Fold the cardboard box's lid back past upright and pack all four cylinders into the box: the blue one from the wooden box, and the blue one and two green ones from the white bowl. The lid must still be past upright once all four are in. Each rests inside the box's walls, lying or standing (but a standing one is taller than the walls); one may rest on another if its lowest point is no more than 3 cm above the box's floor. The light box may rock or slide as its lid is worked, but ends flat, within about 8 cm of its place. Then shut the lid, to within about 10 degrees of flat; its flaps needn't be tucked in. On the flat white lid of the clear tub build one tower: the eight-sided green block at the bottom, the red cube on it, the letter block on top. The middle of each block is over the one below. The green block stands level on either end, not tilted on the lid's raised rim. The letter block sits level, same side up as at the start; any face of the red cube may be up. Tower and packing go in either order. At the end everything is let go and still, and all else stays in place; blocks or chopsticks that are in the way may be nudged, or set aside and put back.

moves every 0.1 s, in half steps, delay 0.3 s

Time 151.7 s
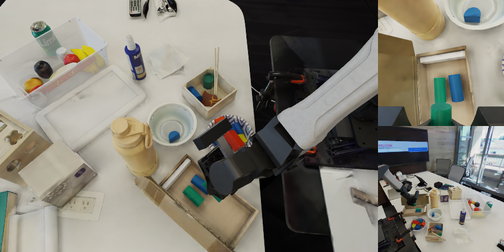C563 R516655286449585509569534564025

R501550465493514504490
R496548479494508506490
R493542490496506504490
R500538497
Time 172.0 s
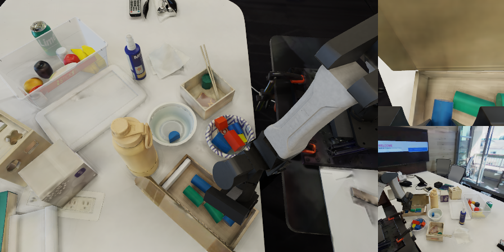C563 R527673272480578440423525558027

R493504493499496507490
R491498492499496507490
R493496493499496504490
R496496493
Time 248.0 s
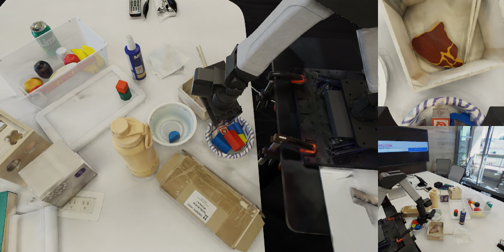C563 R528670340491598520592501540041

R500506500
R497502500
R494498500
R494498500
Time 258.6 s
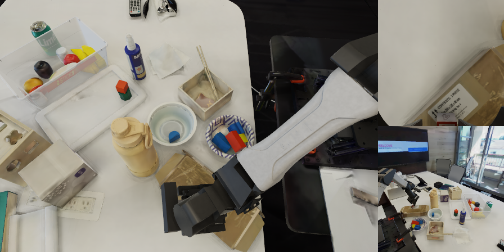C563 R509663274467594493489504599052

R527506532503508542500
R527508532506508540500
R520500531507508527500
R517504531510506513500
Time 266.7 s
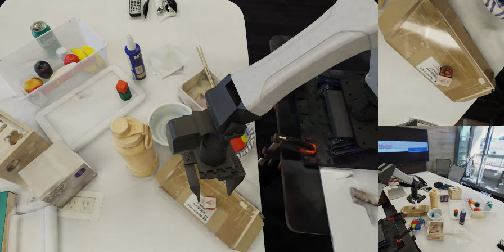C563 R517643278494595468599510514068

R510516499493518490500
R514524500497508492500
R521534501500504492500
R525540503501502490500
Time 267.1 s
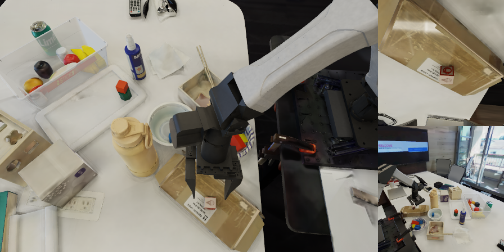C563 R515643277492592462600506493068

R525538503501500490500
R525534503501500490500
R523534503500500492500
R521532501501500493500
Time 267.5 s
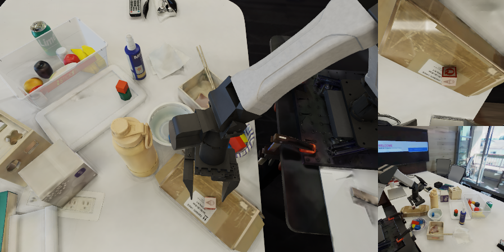C563 R514645276491592461599506491068

R523526503501500493500
R523520503500500494500
R520516503
R523516503
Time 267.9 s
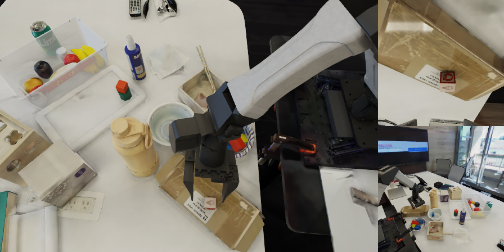C563 R514649276493592462599503490068

R524516504501498493500
R524516504501498493500
R520512503
R516508501
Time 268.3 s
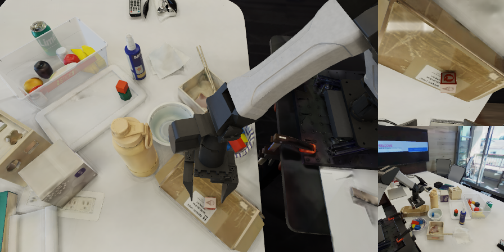C563 R514649276493592462599504490068

R508504500
R504500499
hold
hold
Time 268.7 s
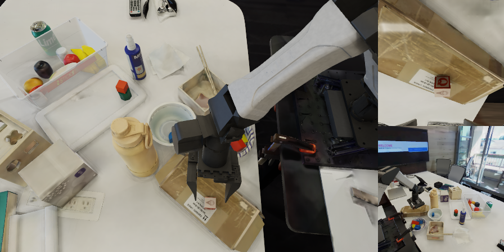C563 R516651277495592462600501490068

R499518499
R494538497
R493554496499500501500
R490552496
R493532496
R494524497
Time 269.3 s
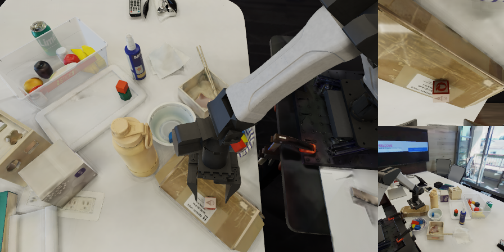C563 R517655277496592462600500490068

R492520497
R497520497
R501520499500500500500
R503516500
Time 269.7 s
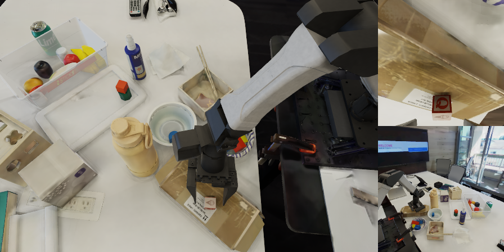C563 R516661276496592462600500490068

R503516500500500497500
R503516500
R503516500500500497500
R499510499
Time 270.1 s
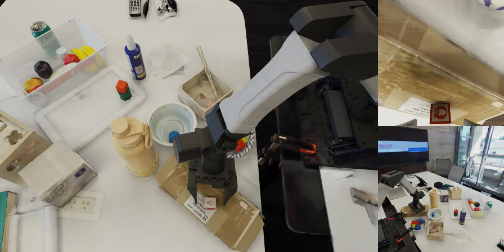C563 R517665277497592462600499490068

R496504499
R493498499
R492496497
R492496497
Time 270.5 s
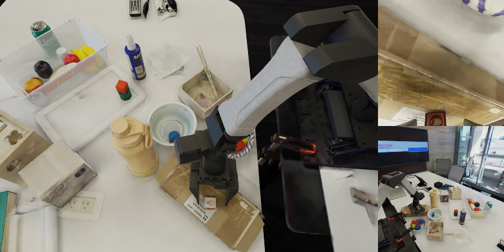C563 R519667277500593462599496490068

R492496497
R492496497
R492496497
R492496497
R492496497
R493496499
R493496499
R494496497
R494496497
R493496499
R496496499
R496498499
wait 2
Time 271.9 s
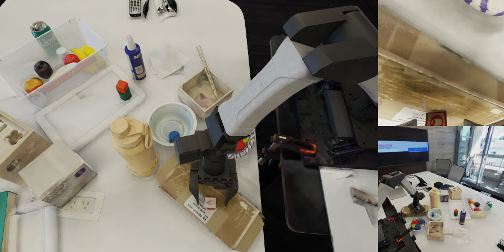C563 R518667277499593462599497490068

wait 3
R500500500500500500460
R500500500500500500460
R500500500500500500460
R500500500500500500469
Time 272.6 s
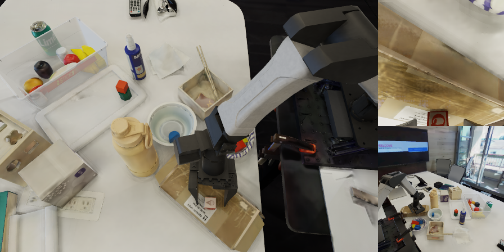C563 R518667277499593462600497490068

R500500500500500500475
R500500500500500500476
R500500500500500500476
R492464497500500506490
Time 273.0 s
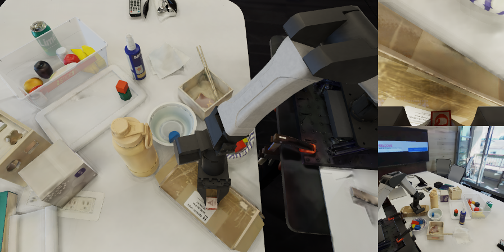C563 R518667277499593462600497490025

R480428494497500511490
R486416497497500508490
R489406497499500507490
R496420499500500503490
R500434500500500500490
R489446528509492508490
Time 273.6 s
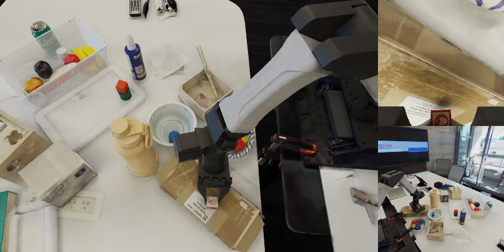C563 R518662277499593462600497490025

R476450555517484520490
R466452565520482525490
R462452581526478528490
R464454588528474528490
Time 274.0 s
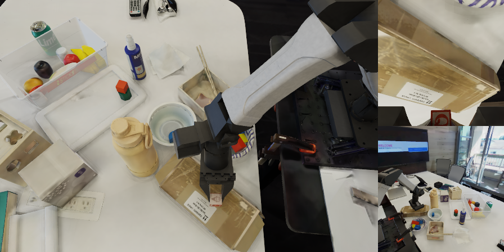C563 R519656278503593464600494492025

R469458579527476527490
R469458585528474525490
R471458589531472525490
R471458581528476525490
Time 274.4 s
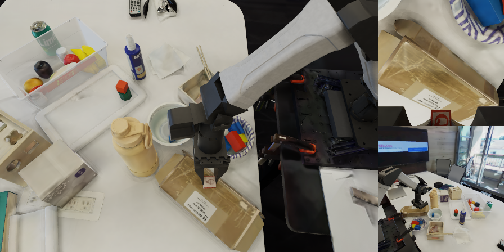C563 R515653289497596473600504501025

R471456586531474525490
R471454589533472527490
R472456582530476524490
R468454586531476525490
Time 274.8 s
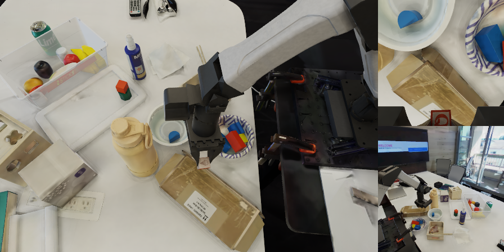C563 R512651301491598484598512514025

R465452592533474527490
R466454582530476524490
R465452586531474525490
R459452589533472527490
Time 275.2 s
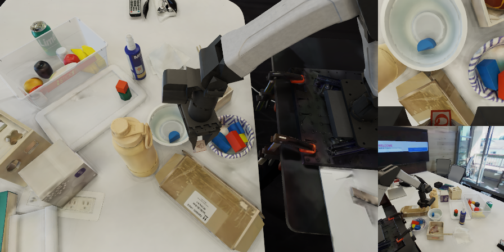C563 R508649313483598494595518527025

R466454576531476523490
R462456578533476521490
R452456579535474524490
R455458571530478521490
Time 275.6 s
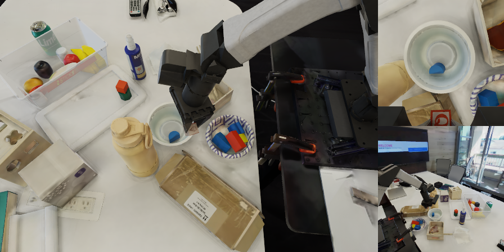C563 R503647323474597502589523539025

R455462574531478520490
R451470575534476520490
R455474565531478517490
R452486565531478514490
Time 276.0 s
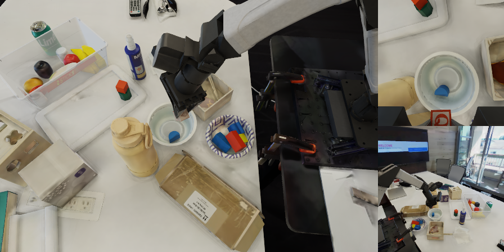C563 R495644335462592511580526553025

R449500565533478513490
R456508558528480508490
R459512561531480506490
R449510562534478508490
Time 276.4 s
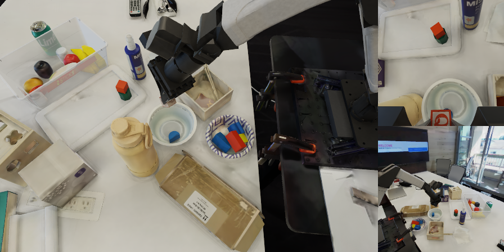C563 R487640343450585517571529564025

R452508557531482508490
R454508558531480508490
R448508561531480508490
R452508557528482508490
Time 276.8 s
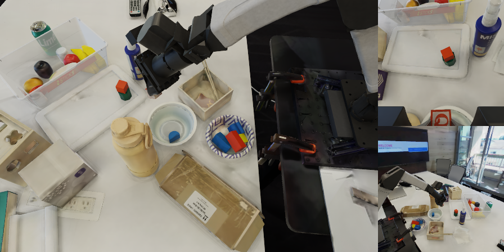C563 R476640351440577522561526575025

R452510557528480508490
R446512557530478510490
R451512550527480507490
R452516548528478508490
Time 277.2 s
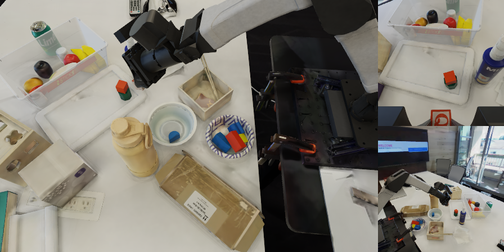C563 R465640360430567526550519585024

R451518547528476508490
R455518543527478507490
R468530533521484507490
R477536523514490508490
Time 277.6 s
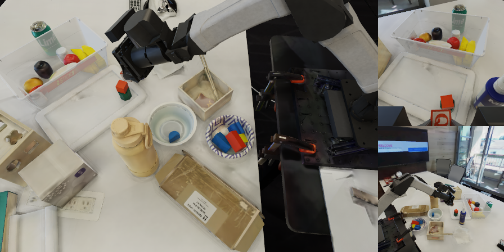C563 R454641367422556528540510591024

R486540514509494506490
R492540511504498504490
R493532513504500504490
R493524513504500504490
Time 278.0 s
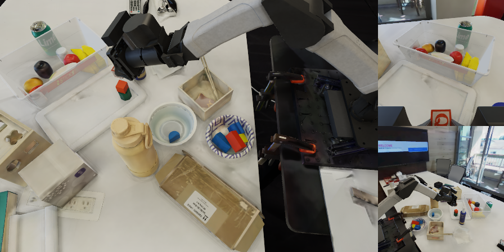C563 R447643371416548527532504595024

R493520513504500504490
R493520513
R494522514503500503490
R496520513
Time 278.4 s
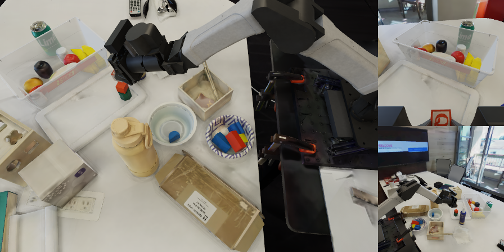C563 R446648372414544527531504595024

R500516511
R503512511
R503508511
R503508511
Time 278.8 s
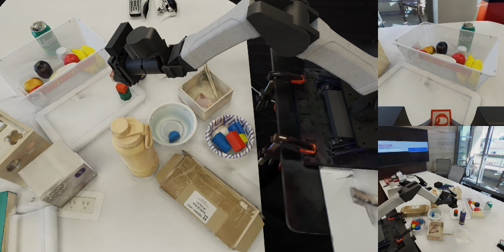C563 R444649372413542527531504595024

R503508511
R503508511
R501508507
hold
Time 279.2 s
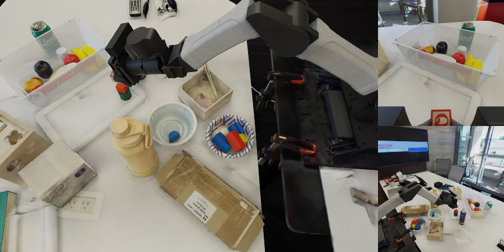C563 R444650372413542527531503595024

hold
R500498497
R500498497
hold
